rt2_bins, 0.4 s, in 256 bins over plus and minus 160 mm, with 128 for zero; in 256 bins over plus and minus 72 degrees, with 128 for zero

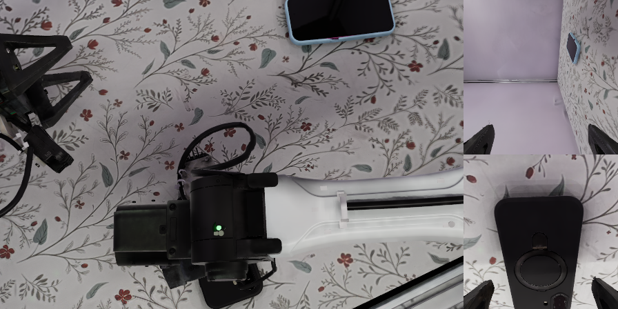R 196 62 37, 5 1 -100, -11 -99 -2, 94. L 446 135 135, 2 -100 0, 1 0 -100, 94. Camera 126 83 746, 23 -11 -97, -42 -91 1

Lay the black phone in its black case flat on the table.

0 127 128 116 128 128 128 0 128 128 128 128 128 128 0
